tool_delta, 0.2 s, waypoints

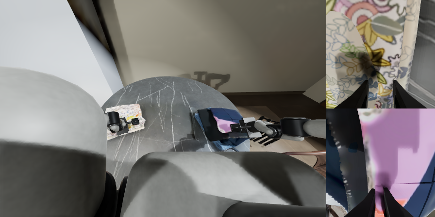R 461 492 299, -1 90 43, -4 -43 90, 9. L -273 564 344, -14 94 32, 34 35 -87, 27. Base. Camera 620, 0 72 69, 100 0 0

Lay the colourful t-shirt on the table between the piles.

R508494519505502498491 L504506504500501500473 B500500500
